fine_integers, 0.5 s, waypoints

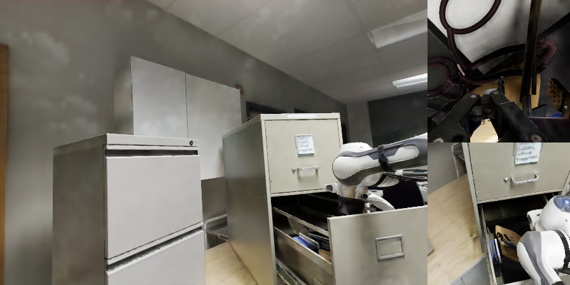R 290 -287 277, 14 4 -99, -31 95 0, 55. Camera 56 522 591, 73 -68 8, -68 -73 -5
29025,-28700,27712,-4661,29620,271,5505

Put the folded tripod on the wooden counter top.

29170,-28709,27711,-4666,29650,393,1557
